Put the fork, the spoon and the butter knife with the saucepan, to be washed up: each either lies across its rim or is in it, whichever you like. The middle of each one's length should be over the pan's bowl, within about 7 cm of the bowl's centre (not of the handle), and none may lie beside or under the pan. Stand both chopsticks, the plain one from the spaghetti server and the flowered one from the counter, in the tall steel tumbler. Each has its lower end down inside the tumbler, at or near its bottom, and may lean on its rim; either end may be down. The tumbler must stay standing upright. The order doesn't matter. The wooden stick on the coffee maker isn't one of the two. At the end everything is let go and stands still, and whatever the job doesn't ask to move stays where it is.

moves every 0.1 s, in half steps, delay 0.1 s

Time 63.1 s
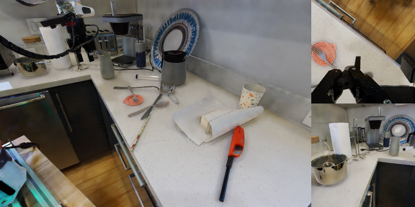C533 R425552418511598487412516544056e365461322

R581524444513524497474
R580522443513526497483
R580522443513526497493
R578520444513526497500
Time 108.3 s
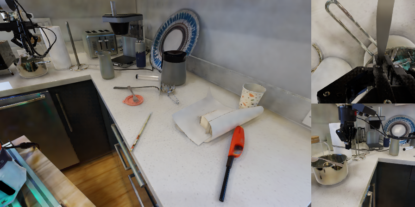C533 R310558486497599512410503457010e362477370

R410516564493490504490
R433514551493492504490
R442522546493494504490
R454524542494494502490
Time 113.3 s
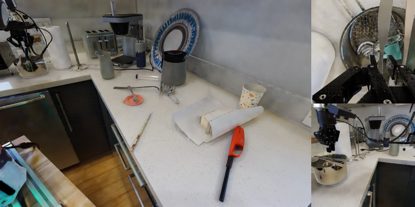C533 R296559498495600508413500450023e354494386

R602480437
R597488435
R598494433503502497500
R596498431
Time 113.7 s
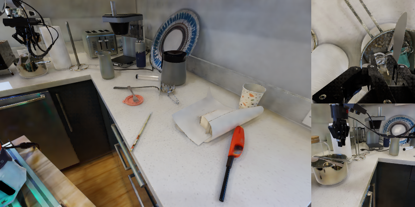C533 R311555493495600506413499451023e361484378

R593502431
R595504430504502499500
R598504430
R598506433506502500500
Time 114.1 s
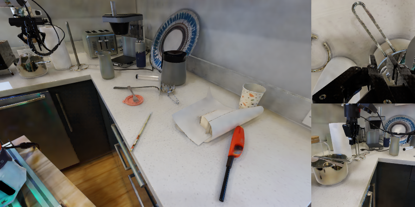C533 R322555488495600506413499452023e366477371

R598506433506502498508
R599508431506504498508
R596510434506504498507
R599510434506504498500
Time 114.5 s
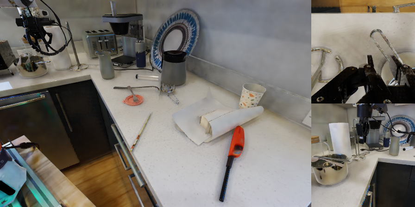C533 R336555482495600506412498452031e369472362

R599510434506502498500
R597510435506502498500
R597512435507504499500
R597512435507504499500
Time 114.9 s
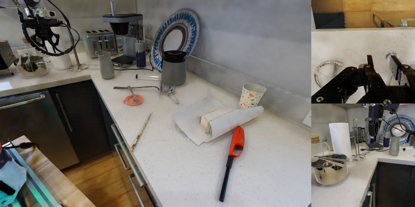C533 R349555476495600507412498453032e370468354

R596514437509504498500
R596514437507504496500
R596514437507504496500
R594514438506504498500
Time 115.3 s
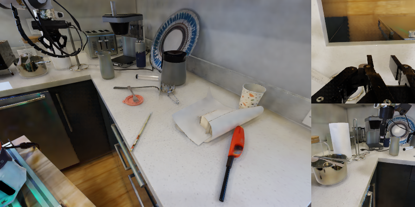C533 R364556469494600508411499454032e370465347

R594514438506504498500
R596516440506504498500
R593516439506504498500
R593516439507504499500
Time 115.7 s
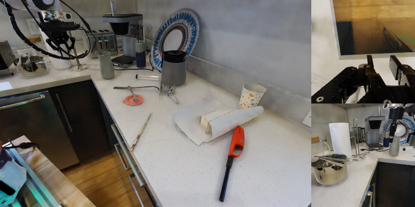C533 R378557463494600508411498455032e370463342

R593516439509504498500
R591516441507504496500
R591516441507504496500
R590516442506504498500
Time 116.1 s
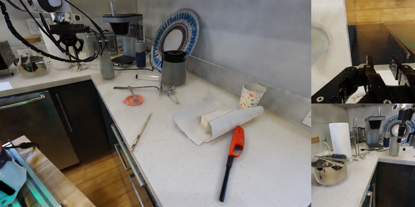C533 R391559457494599509410499456032e371462338

R588516443506504498500
R590518442506504498500
R590518442506504498500
R587518442507504499500
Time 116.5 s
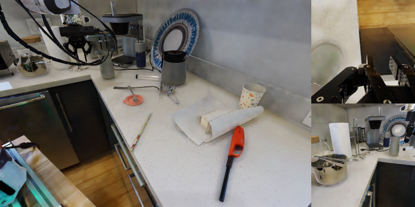C533 R403560452494599509410499457032e372462336

R588516443507504499500
R588516443506504498500
R585516446506504498500
R585516446506504498500
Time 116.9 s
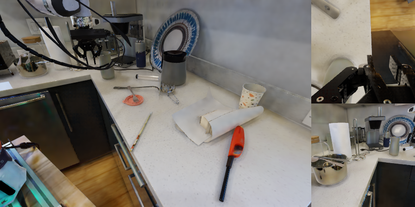C533 R417562446493599510409498458032e373462335

R585518446506504498500
R584518447506504498500
R585520449506504498500
R586522450506504498500
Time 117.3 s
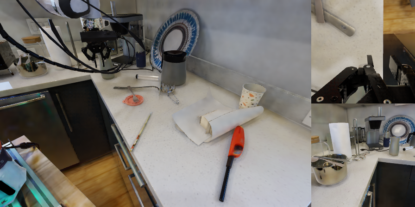C533 R431563439493599511409499459032e375462334

R586524453506504498500
R587524455506504498500
R589524456506504500500
R588522459506504500500
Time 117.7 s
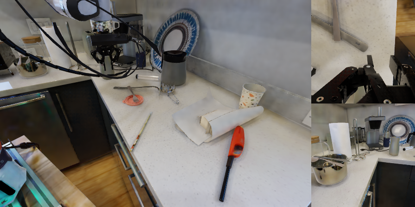C533 R442564433493599513408499460032e377462334

R591520462504504499500
R594520465504504499500
R588520467
R567516477
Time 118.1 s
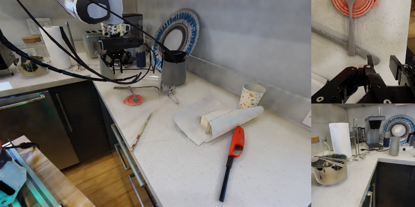C533 R457566426493599514408499461032e381463335

R557516480
R548512483
R545512482
R540510482503504500500
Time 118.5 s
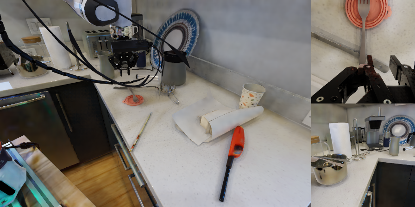C533 R464567424493599514408500461032e384464337

R535510483
R528510484
R525510486
R522510486
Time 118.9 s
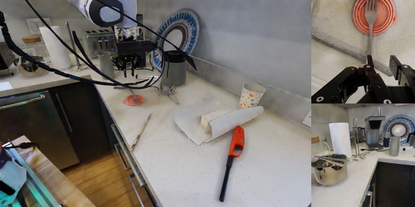C533 R468568422494599515407500462032e386464338

R522508486
R521508485
R515508487
R509508489
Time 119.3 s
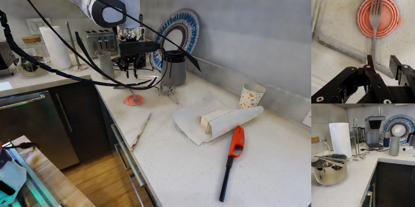C533 R471568421494599515407500462032e387465339

R505506490
R502506490
R501504492
R500504494
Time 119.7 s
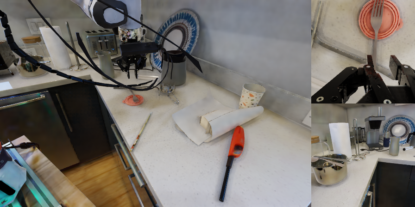C533 R472569421494599515407500463032e388465339

R496502498
R494502500
R494502500
R496502498
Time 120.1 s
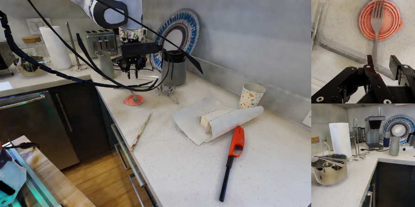C533 R472569421493599516407500463032e388465339

R497502497
R497502497
hold
hold
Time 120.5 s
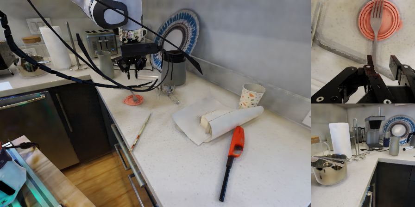C533 R472569420493599515407499463032e388465339

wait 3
R495514512
R490530525
R484550540
R484568553502500499500
R487576553
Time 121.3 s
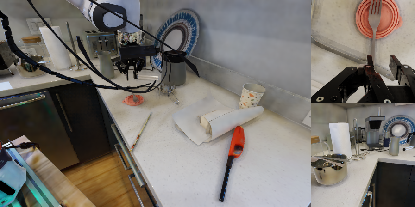C533 R470573423493598516408499462032e388465340

R492578549
R497572539
R500564531
R503558521
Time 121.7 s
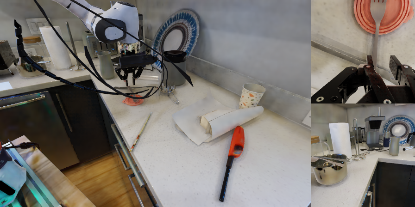C533 R467583428492598516408499461032e392468345

R504556517
R503550513
R503546513
R503532510
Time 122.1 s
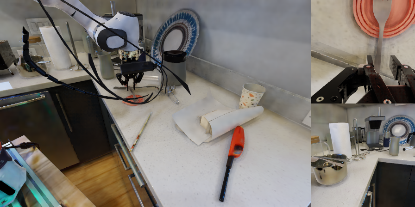C533 R467590429492598516407499462032e394469348

R503520510
R503510510
R503506510
R503506510
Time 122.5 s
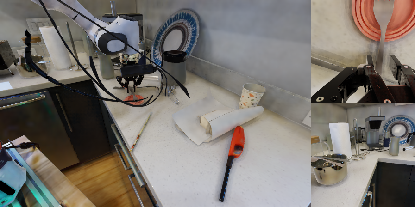C533 R467593430492598516407499463032e395470350

R502506509
R502506506499498498468
R504504502499500498468
R506502500499500498470
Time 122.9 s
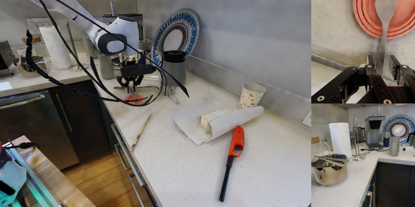C533 R467594431493598516408500462020e395470350

R506498498500500500480
R504498499500500500488
R504498499500500500488
R503498500500500500488
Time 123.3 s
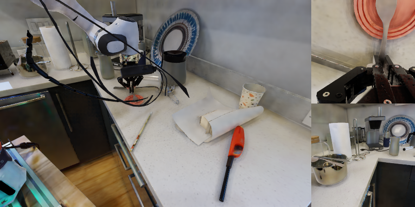C533 R467594431493598516407500462011e395471350

hold
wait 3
R501476502
R500454500
R499414498
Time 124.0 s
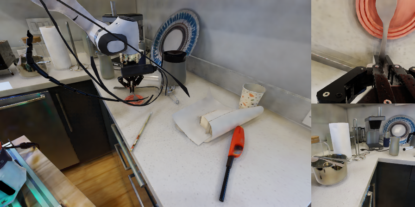C533 R468593431494598517407501462011e395470350

R494380492
R491396489
R489428483
R487466482
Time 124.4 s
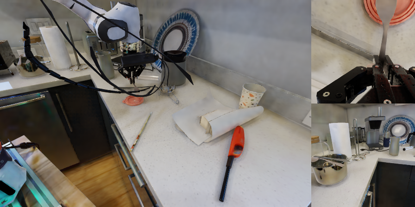C533 R469580433494598519408501461011e393468347

R489492481493502501490
R490500482493502501490
R490500482493502501490
R491498487
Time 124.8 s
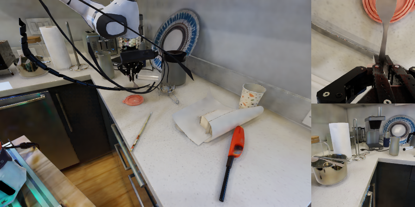C533 R468578432493598517408501461011e391468346

R492496491
R495496494
R495494497
R495496497
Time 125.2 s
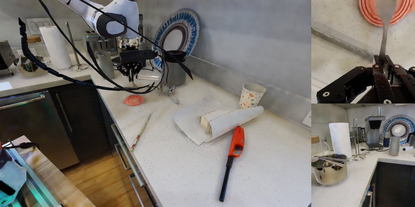C533 R468578431493599516407500462011e391467345

R496498498
hold
hold
hold
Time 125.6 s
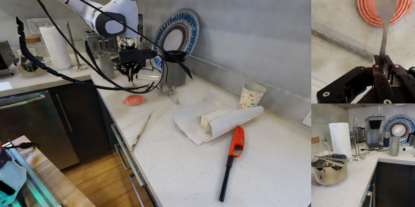C533 R467577431493599516407500462011e391467345

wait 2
R479498510
R456494516
R431490524502500499490
R417486526
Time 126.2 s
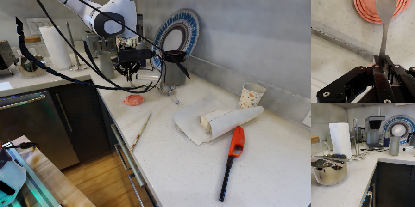C533 R464577432493599515408499462011e389467344

R411484528505498496490
R413482527506500495490
R416484524506500495490
R417484526505500496490
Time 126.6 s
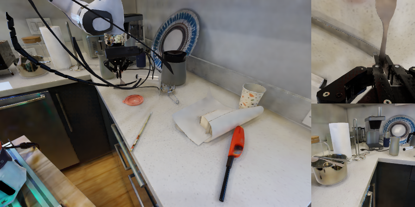C533 R450575437492598516408499461011e384465342

R417484526503500495490
R420482529503500495490
R418482530506500495490
R418482530506500495490
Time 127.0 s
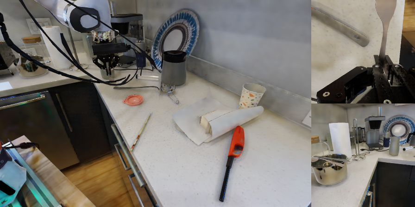C533 R434572442493598516409500460011e379463338

R422482529506500495490
R421482531505502496490
R421480533505502496490
R422480532505500496490
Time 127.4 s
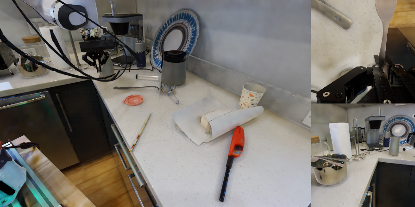C533 R422570446494598517409501459011e375462336

R422480535505500496490
R422480535505500496490
R423480536505500496490
R422480538505500496490
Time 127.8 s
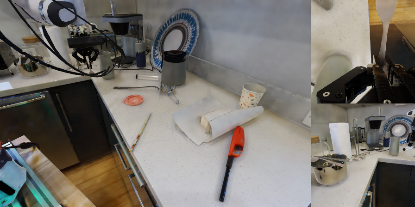C533 R409567450494598517409502458011e372462334

R422480538
R423478539
R422478541
R421476546504500499490
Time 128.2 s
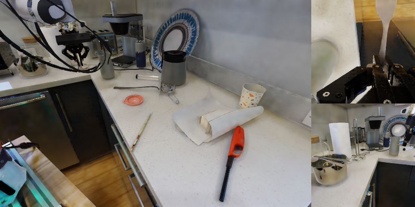C533 R394565454495598518409503458011e369462333

R422474548
R422474551
R421474552503498500490
R421476552
